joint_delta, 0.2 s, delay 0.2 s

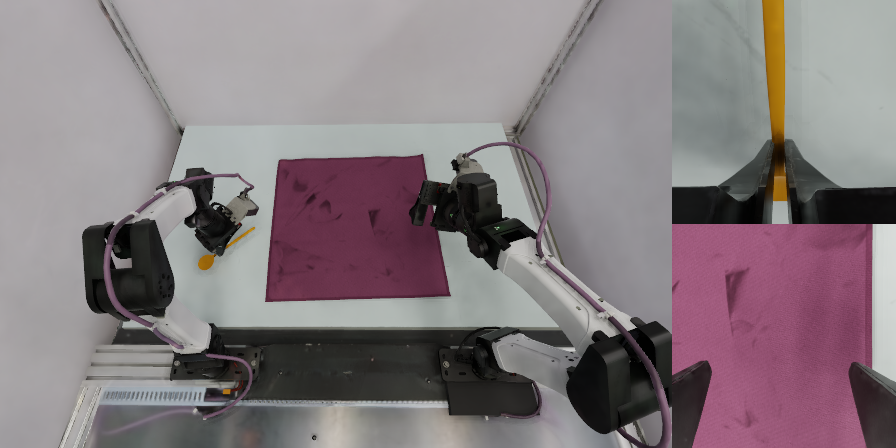R joints 17 66 45 -16 2 22, 318 -196 163, 77 21 -60, 4 -96 -28, 89. L joints 5 96 60 -50 8 51, 277 337 51, 10 -13 -99, -72 -69 2, 7. Camera -126 12 855, 51 2 -86, 1 -100 -2

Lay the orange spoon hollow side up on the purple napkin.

L389508548472494462496
